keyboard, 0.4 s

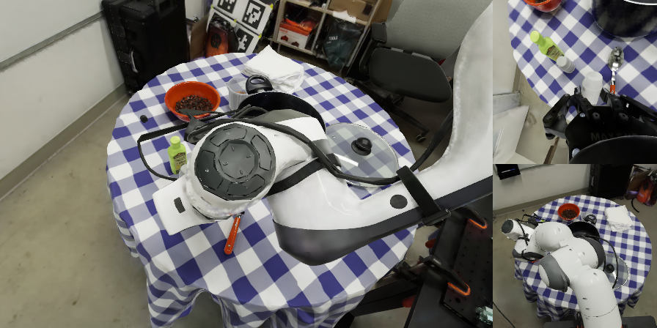R -26 495 257, -11 92 37, 96 19 -20, 43. Camera 573, 9 80 59, 99 -11 0

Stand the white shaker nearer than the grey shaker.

> a10 f2 w20 i27 q4 l9 x41
